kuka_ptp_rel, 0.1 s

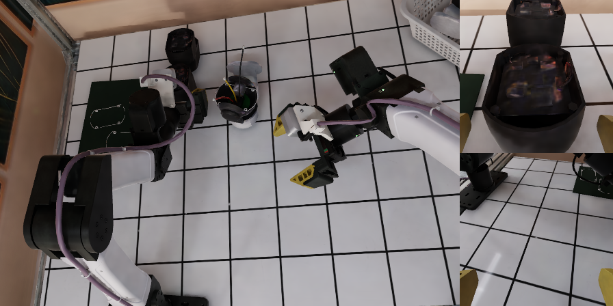R joints 33 113 82 -34 -62 -63, 280 49 143, -32 85 -42, 94 35 0, 89. L joints 0 106 41 35 -2 -2, 460 312 54, 87 4 -50, 5 -100 0, 91. Camera -10 -20 877, 36 22 -91, 8 -98 -20

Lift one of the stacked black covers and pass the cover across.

R: GRIP(89.6)
L: GRIP(51.3)
